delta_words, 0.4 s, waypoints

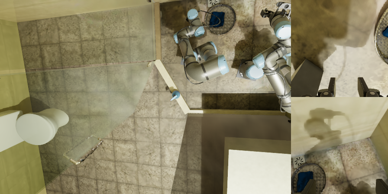R 413 1384 272, 9 87 49, 98 2 -20, 88. L -29 1782 210, 14 95 -29, 85 3 52, 36. Camera 2000, -27 94 -21, 96 27 0

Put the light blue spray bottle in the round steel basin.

L left 96 up 24 near 69 tipnear 6 ccw 18 tipright 1 open 23
